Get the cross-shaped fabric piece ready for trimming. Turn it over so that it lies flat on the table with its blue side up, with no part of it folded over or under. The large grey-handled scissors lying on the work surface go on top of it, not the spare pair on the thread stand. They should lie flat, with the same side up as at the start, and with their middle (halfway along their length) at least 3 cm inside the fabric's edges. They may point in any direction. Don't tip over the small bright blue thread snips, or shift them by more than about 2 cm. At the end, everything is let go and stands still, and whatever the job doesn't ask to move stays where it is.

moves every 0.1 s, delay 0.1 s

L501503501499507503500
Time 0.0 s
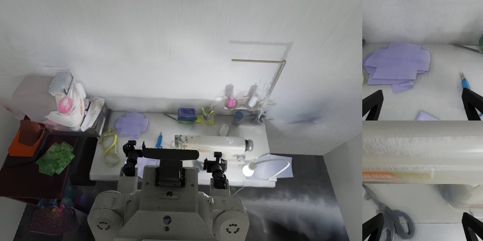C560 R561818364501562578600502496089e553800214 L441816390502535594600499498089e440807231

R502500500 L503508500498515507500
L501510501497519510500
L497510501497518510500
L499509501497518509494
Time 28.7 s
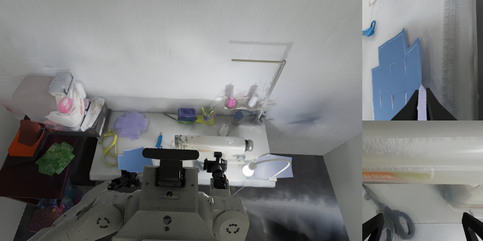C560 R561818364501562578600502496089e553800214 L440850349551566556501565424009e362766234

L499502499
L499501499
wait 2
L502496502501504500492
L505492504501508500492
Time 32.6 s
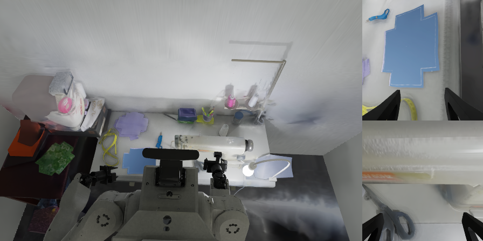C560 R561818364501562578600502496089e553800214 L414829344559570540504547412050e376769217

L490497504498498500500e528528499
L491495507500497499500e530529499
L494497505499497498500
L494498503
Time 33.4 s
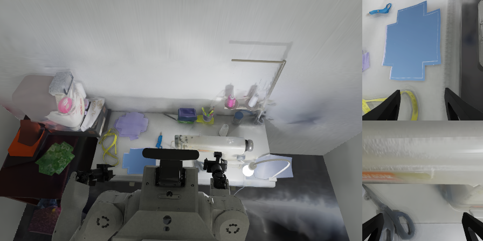C560 R561818364501562578600502496089e553800214 L410827346559571538507543410050e386779218

hold
hold
R492512497497493499500
R484525493495487498500
R488522494496489498500
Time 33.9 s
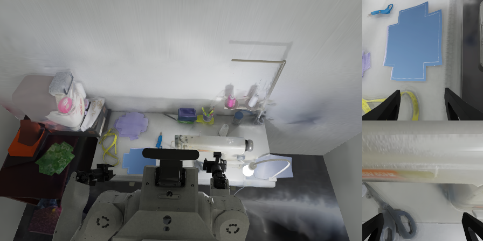C560 R559820364498563577600502501089e555799214 L410827346559571539507543410050e387780218

R490522494495489497491
R483526492494486497491
R487521494496489498500
R493521494496490497496
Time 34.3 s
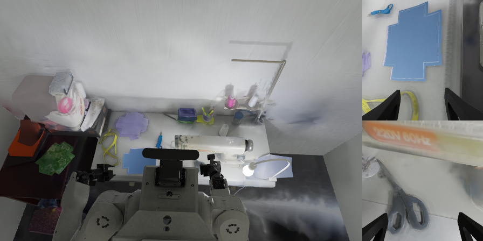C560 R552830361486569571598501519080e568798214 L410827346559571538507543410050e387779217

R489520495496489498500e534497509
R488522494495488498500e536496511
R497511499498493498500
R497508500499495498495
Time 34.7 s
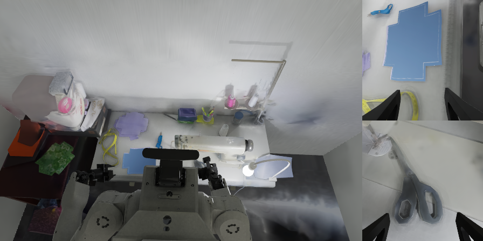C560 R548838358478574564595500532075e579797216 L410827346559571538507543410050e387779217

R493509499498495499495
R493510498498494499500
R497508499499496499500
R498507499499496499500
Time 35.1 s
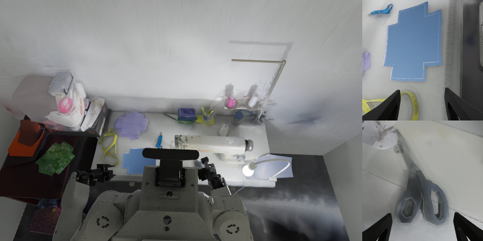C560 R546841357475575561593500537070e584797218 L410827346559571538507543410050e387779217

R496507499499496500500e515498508
R496506500499496499500e517498509
R498506500499497499500
R499504501499498499500
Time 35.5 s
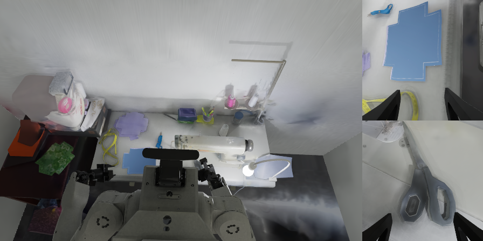C560 R544844356472576558591501542070e588796220 L410827346559571538507543410050e387779217

R499502500
hold
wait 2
R496507506
R491512511500501500500
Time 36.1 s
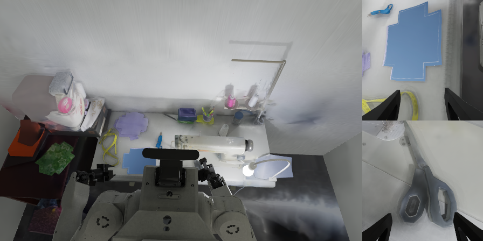C560 R544845357472577558590500543070e589797221 L410827346559571538507543410050e387779217

R490513513500502500500
R494511511
R495510507
R498509505
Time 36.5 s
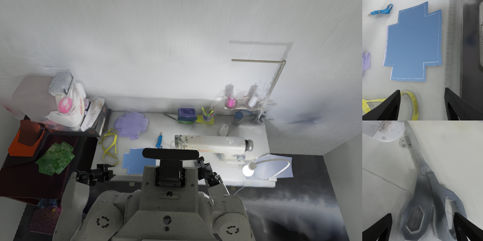C560 R541850360473577557591501542070e586799225 L410827346559571538507543410050e387779217

R498506504
R498505504
R498505504
R499506504
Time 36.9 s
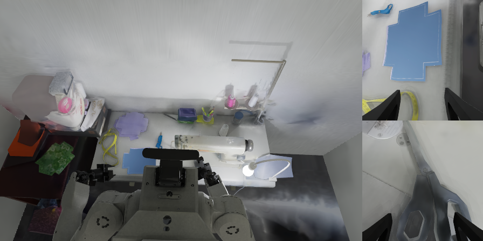C560 R541853361473578557591500542070e586800226 L410827346559571538507543410050e387779217

R498506504e503501504
R499505503e504500503
R499502502
hold
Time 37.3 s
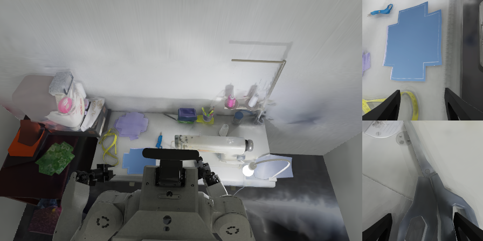C560 R539855362473577557591501542070e586801227 L410827346559571538507543410050e387779217

hold
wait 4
R500500500501501500460
R500500500501501500460
R499500499500500500460
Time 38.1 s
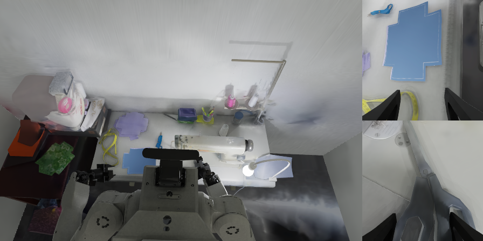C560 R540855362473577558591500542060e586801228 L410827346559571538507543410050e387779217

R499500499500500500460
R500500499500500500460
R504491492500498500490
R509482486500496500490
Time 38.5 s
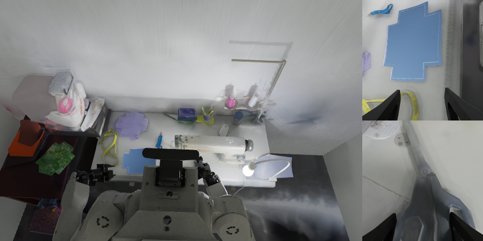C560 R540855362473577558591500542060e587800227 L410827346559571538507543410050e387779217

R515483476500489500490
R519492471499484499490
R514497478499487499490e547473499
R510492481500485498490e547472505
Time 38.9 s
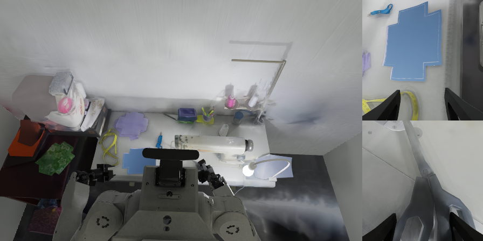C560 R544850355465577554584501554060e599793225 L410827346559571538507543410050e387779217

R503486480501481500490
R492479483501479500490
R489476488501479498490
R491483495501487499490
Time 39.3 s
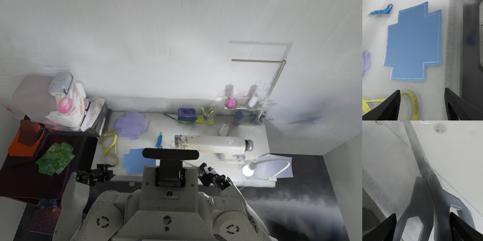C560 R543845347453577544569501572060e615784227 L410827346559571538507543410050e387779217

R496491502501496500490
R500497504
hold
hold
